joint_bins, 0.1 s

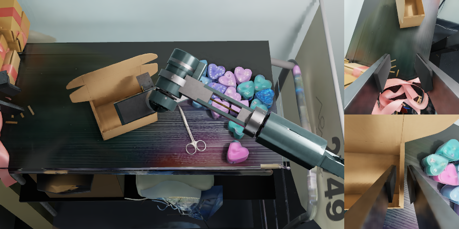R joints -40 101 26 -62 19 76 40, 524 48 40, 46 12 -88, 37 -93 7, 16. L joints -110 -67 112 -111 -52 97 38, 482 314 122, 10 -46 -88, -97 -24 1, 38. Camera 62 3 947, 42 0 -91, -1 -100 0

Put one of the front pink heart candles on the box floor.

129 128 128 126 128 130 129 75 128 128 128 128 128 128 128 122
